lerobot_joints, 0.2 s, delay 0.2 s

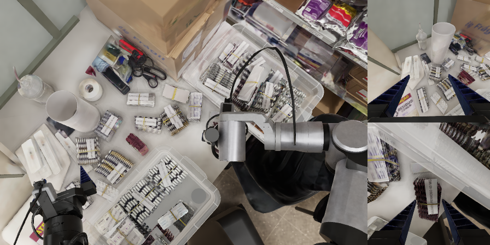R joints -53 -60 65 -107 -59 75 6, 333 -231 33, 12 -8 -99, -56 -83 0, 70. L joints -8 9 8 -137 15 83 92, 441 231 208, 81 -10 -57, -13 -99 -1, 103. Camera 303 -71 1105, 13 -7 -99, -46 -89 0
{"right_j1.pos": -53.0, "right_j2.pos": -59.7, "right_j3.pos": 64.5, "right_j4.pos": -106.9, "right_j5.pos": -59.5, "right_j6.pos": 75.3, "right_j7.pos": 5.6, "right_grip.pos": 67, "left_j1.pos": -7.6, "left_j2.pos": 9.2, "left_j3.pos": 8.3, "left_j4.pos": -137.5, "left_j5.pos": 14.8, "left_j6.pos": 82.5, "left_j7.pos": 92.4, "left_grip.pos": 100}

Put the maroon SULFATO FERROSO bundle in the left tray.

{"right_j1.pos": -53.0, "right_j2.pos": -59.6, "right_j3.pos": 64.5, "right_j4.pos": -106.8, "right_j5.pos": -59.4, "right_j6.pos": 75.3, "right_j7.pos": 5.6, "right_grip.pos": 14, "left_j1.pos": -7.6, "left_j2.pos": 9.2, "left_j3.pos": 8.3, "left_j4.pos": -137.5, "left_j5.pos": 14.8, "left_j6.pos": 82.5, "left_j7.pos": 92.4, "left_grip.pos": 100}
